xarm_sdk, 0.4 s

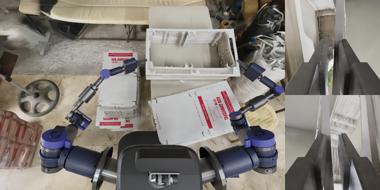R 656 -633 192, 76 64 -9, 7 -23 -97, 11. L 669 44 186, 42 -90 -8, -8 -13 99, 9. Camera -11 58 1212, 37 0 -93, 0 -100 -1
right.set_servo_cartesian([655.8, -632.7, 192.5, -95.4, -12.6, -48.7])
right.set_gripper_position(100)
left.set_servo_cartesian([669.4, 43.6, 185.7, 94.7, -7.3, 24.4])
left.set_gripper_position(83)

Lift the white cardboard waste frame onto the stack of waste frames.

right.set_servo_cartesian([714.6, -635.2, 186.4, -99.8, -8.3, -47.8])
right.set_gripper_position(0)
left.set_servo_cartesian([727.9, 41.4, 181.1, 97.3, -1.8, 24.1])
left.set_gripper_position(0)
